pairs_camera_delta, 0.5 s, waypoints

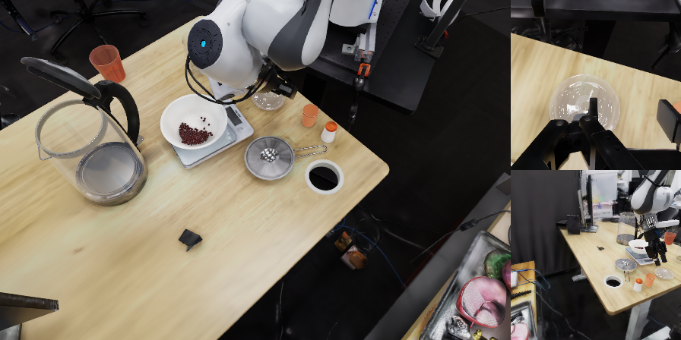R 58 -204 809, 39 -4 92, 82 46 -33, 60. Camera 715, 0 -45 -89

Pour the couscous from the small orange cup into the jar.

position x=+21 y=+25 z=-19 rotation rx=+9.3 ry=+17.7 rz=+18.0 grip=+12
